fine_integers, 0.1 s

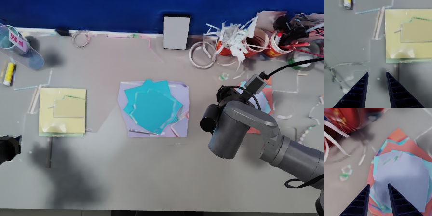R 409 -254 31, 45 -35 -82, -62 -79 0, 35. L 261 407 107, 34 1 -94, 2 -100 0, 35. Camera 286 13 852, 9 -3 -100, 2 -100 3
40886,-25420,3067,26692,-9234,8339,3520,26074,40664,10737,-30887,-302,-5437,3512

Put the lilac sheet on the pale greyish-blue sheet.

39863,-25816,4973,26665,-9191,8344,3568,26062,40652,10717,-30880,-293,-5433,3586
